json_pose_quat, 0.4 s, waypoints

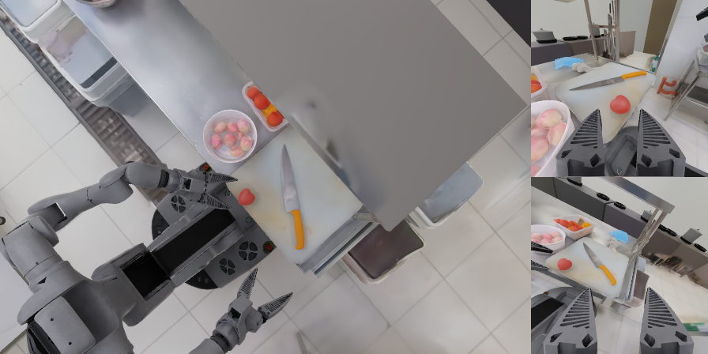R 372 -263 240, 76 2 -65, 32 -88 34, 119. L 435 38 88, 52 -63 -57, -77 -64 0, 87. Camera 494 -45 1508, 5 4 -100, 78 -62 2
{"right": {"position": [0.372, -0.263, 0.240], "rotation": [0.090, 0.880, 0.223, 0.409], "gripper": 0.119}, "left": {"position": [0.435, 0.038, 0.088], "rotation": [0.198, 0.803, -0.377, 0.418], "gripper": 0.087}}

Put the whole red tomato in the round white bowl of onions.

{"left": {"position": [0.459, 0.006, 0.065], "rotation": [0.195, 0.804, -0.375, 0.418], "gripper": 0.081}}
